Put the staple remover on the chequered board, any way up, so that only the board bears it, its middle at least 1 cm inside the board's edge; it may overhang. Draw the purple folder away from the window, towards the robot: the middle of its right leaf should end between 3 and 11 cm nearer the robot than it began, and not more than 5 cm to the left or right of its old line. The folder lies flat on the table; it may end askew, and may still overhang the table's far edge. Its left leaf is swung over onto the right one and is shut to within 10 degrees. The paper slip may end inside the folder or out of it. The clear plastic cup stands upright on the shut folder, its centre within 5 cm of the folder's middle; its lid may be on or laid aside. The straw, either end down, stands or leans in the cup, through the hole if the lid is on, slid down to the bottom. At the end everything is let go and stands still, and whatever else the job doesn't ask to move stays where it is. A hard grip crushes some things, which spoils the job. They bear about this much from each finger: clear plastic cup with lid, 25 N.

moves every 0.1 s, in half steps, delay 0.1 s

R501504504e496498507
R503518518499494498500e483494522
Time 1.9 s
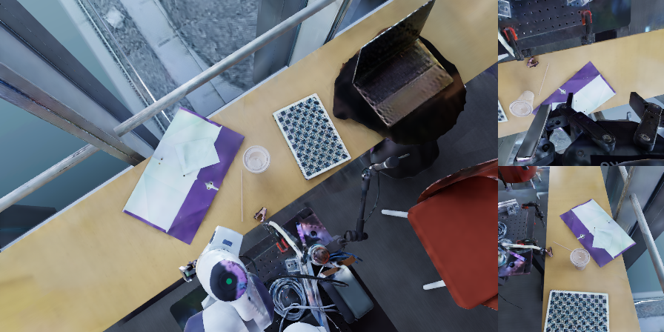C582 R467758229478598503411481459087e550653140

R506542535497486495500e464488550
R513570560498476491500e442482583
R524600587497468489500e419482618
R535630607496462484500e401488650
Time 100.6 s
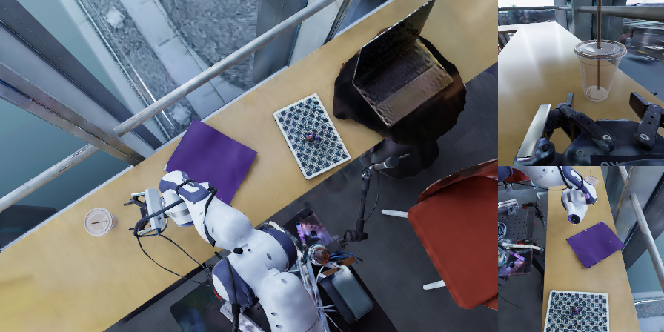C582 R384843256407530477476501597087e499729226

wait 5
R482510497501500498500
R464522493502500494500
R446532492503500490500
R434542491503500489500
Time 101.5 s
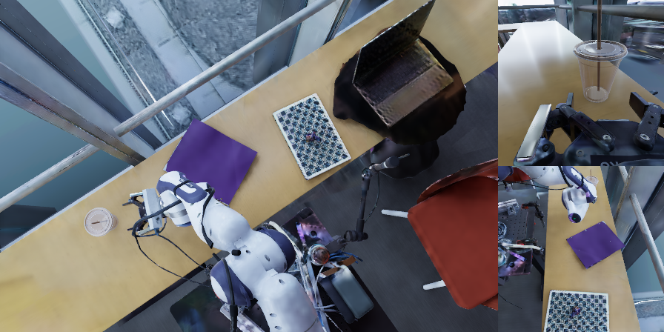C582 R381843255408532476475501597087e496730224

R431542492503500490500
R435542493502500494500
R456536501
R465532504
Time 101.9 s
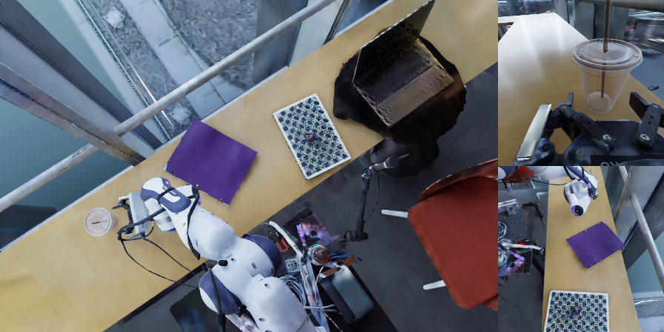C582 R370846252410536476475501597087e490734220

R471528506
R473524507
R480522504
R482522503
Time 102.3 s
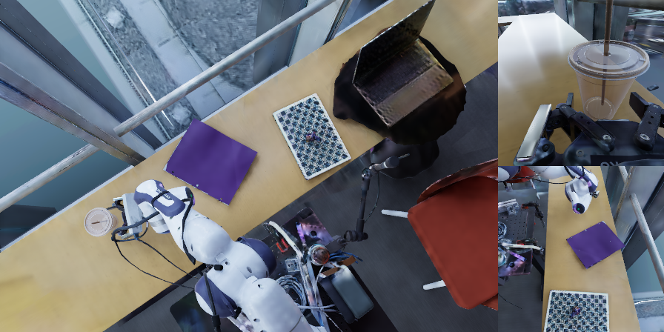C582 R367846252410535476475501597087e488737218

R485522502
R485524502
R485524502
R483524501
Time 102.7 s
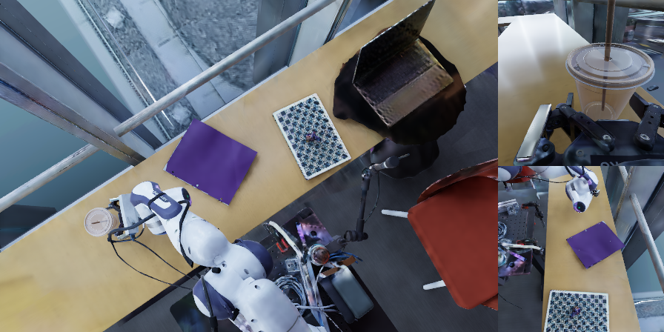C582 R364846251409535476475501597087e486739217

R487524502
R493524504
R498524506
R504524507
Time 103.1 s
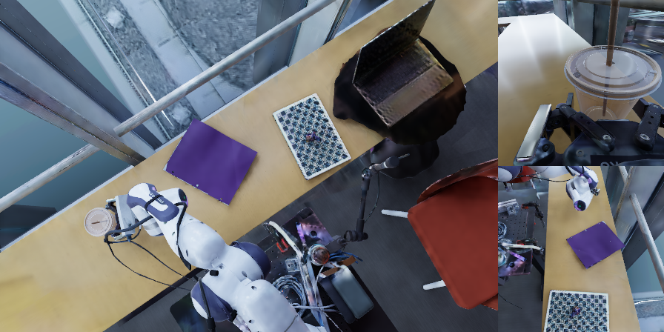C582 R361847251409535476475501597087e485741216

R507522506
R507522506
R507522504
R505518504
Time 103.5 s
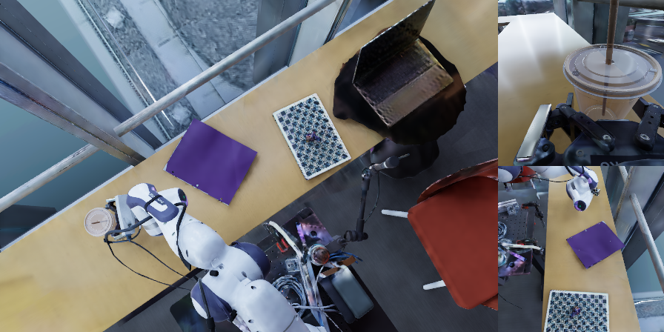C582 R362848251410536476475501597087e485742215

R503512503
R501504504
hold
R498494501
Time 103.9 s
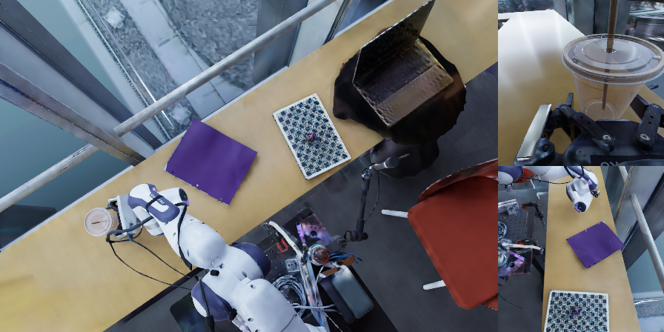C582 R362850252410537476475501597087e485743215

R500494500
hold
hold
hold
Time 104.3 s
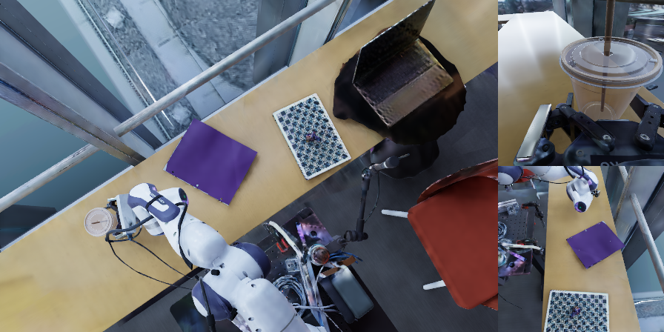C582 R362849252410536477476501597087e485744216

R503500497
R501500496
R501500496
R501484496499500510500
R499468496497500518500
R499454496494500527500
R501444496494500534500
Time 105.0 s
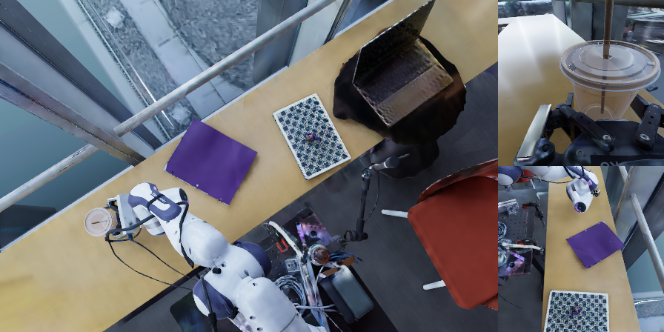C582 R361846251408530476476502597087e487744217

R501444496493500536500
R501446498494500534500
R499450498497500530500
R497452497498502529500
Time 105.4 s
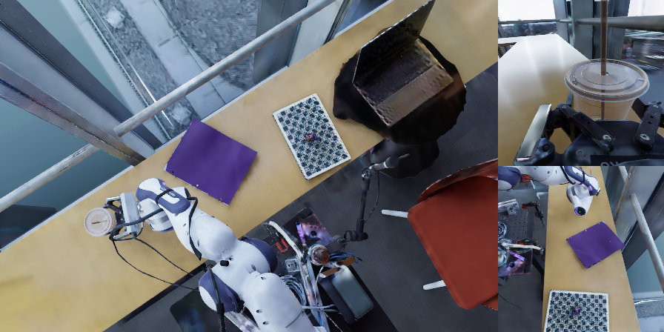C582 R361839251405517475475502597087e490744219

R499452498498502522500
R501452498499502518500
R502450501500502515500e500468506
R504446501500502513500e500458506
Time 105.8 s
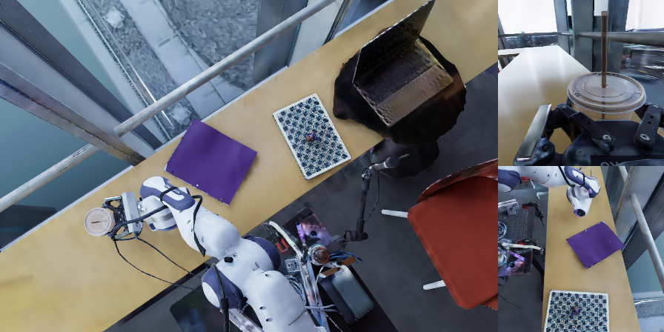C582 R360834251404510476476503597087e491743221

R504456499502500509500
R507468498505498506500
R509478497
R509484497
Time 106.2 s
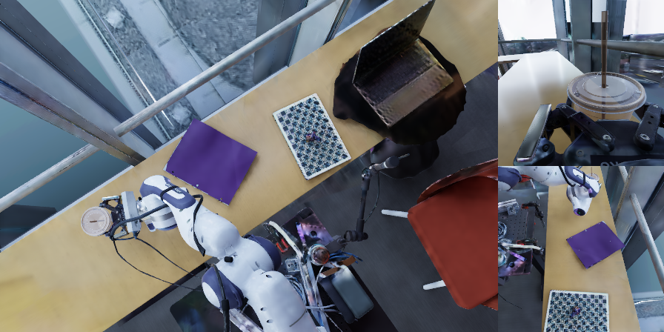C582 R360831251403508476476502597087e492742221

R509486497
R509486498
R507488498
R503492497
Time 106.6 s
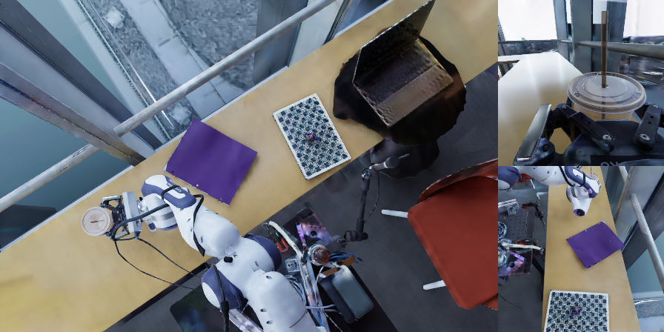C582 R361830252403507476476501597087e492740221

R499494496
R497498495
R497502497
R498504499
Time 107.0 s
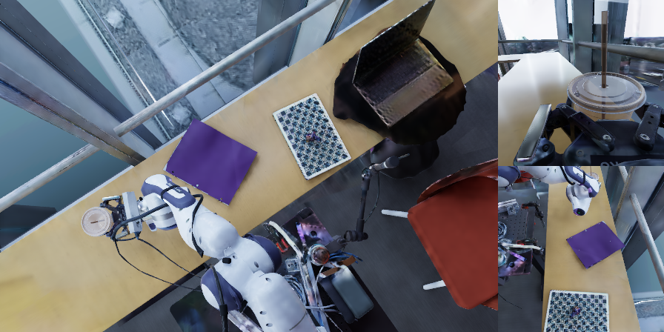C582 R361829251403507475475500597087e491739221

hold
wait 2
R526500518498502499500
R551498532498504499500
R555494533
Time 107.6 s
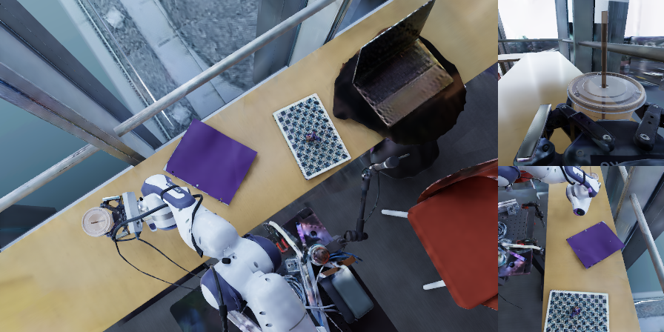C582 R362830252403508475475500597087e492738222

R570488540498504501500
R578484540500504500500
R565486528
R569484527
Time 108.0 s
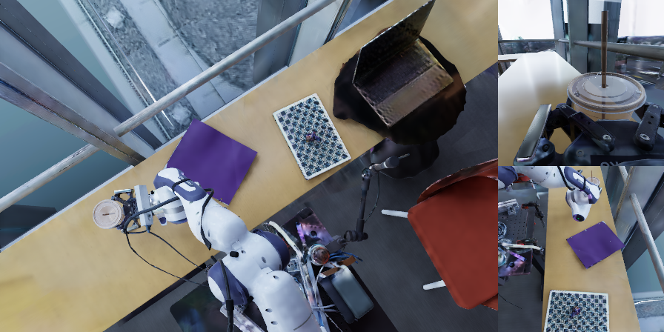C582 R374830260403507479479501598087e498735225

R571482528500502500500
R559484518
R566484522
R572484526500500500500
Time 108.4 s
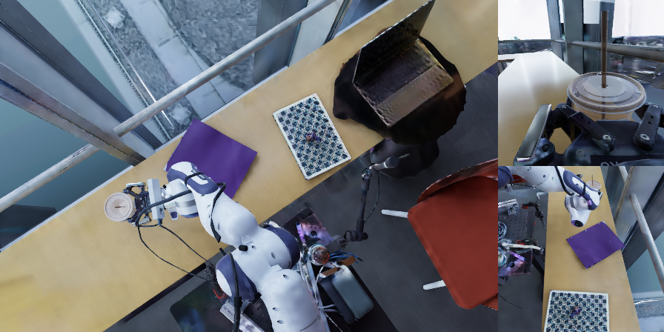C582 R382829265402507481481501598087e503732228

R561486518
R567486520
R573486522502498499500
R558488515
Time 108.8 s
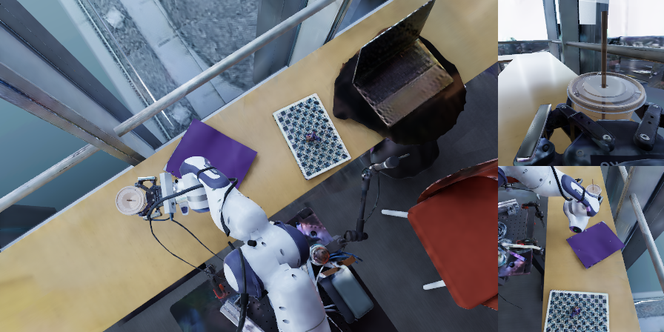C582 R392828271402507483483501599087e508729230

R563486519
R569488521501498498500
R556488515
R563490519
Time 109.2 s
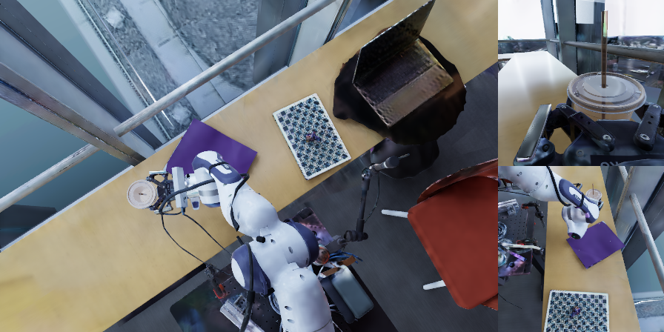C582 R403828277401508486486501599087e513727232

R568490523500498500500
R556492515
R561492520
R566492522498498499500
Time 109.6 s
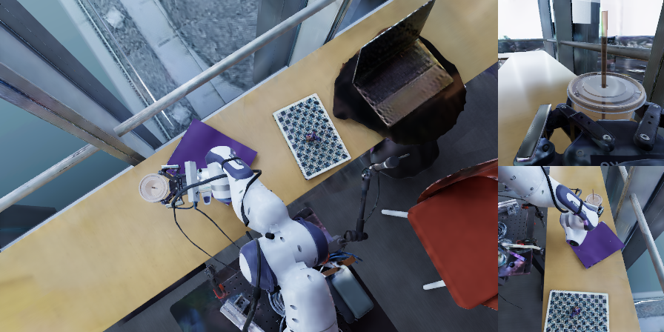C582 R411828282401508487487500599087e517726233

R554492516
R559492520
R564492523498496499500
R552492516
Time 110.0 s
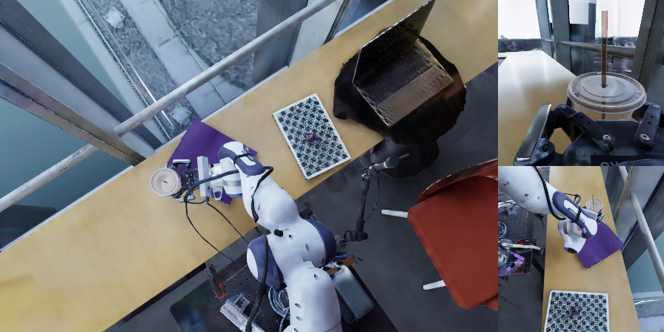C582 R421828287401508489489499599087e522725234

R558492522496498499500
R563494527
R551494519495496496500
R555494525494496498500
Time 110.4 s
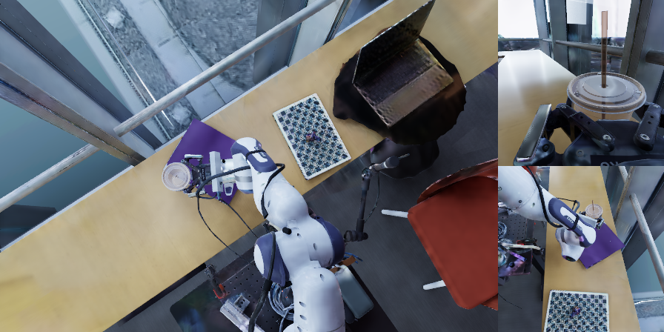C582 R431828292401508491491498600087e526725235

R560494530494498498500
R547496525496496499500
R554496529496496499500
R559498534496496499500
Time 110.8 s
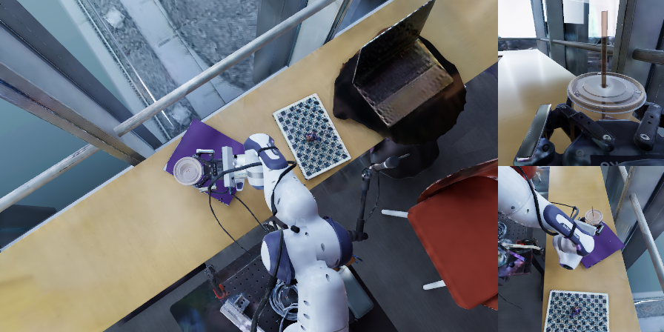C582 R440827297401508493493498600087e530725236

R546500528494496498500
R553500533494496498500
R558504536494498498500
R546506528494496498500
